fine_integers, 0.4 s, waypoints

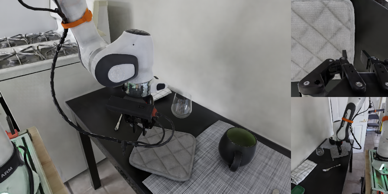R 399 -60 61, 0 0 -100, -48 88 0, 30. Camera 109 -438 507, 54 65 -54, 77 -64 0
39912,-5995,6074,-7686,30416,-19,3004

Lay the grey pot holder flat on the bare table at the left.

39210,-5818,1382,-8125,30391,33,3039
